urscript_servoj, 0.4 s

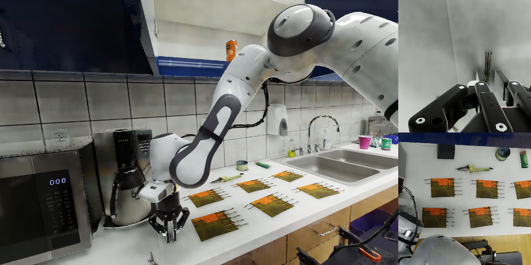R joints 12 41 30 -114 -34 146 -110, 444 397 13, -1 0 -100, -13 -99 0, 18. Camera -46 487 424, 91 -39 -13, -40 -91 -5
servoj([0.2011, 0.7124, 0.5149, -1.9878, -0.5989, 2.5416, -1.9243])
rq_move(202)

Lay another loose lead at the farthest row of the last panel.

servoj([0.2078, 0.7193, 0.5077, -1.9825, -0.6058, 2.5453, -1.9069])
rq_move(254)
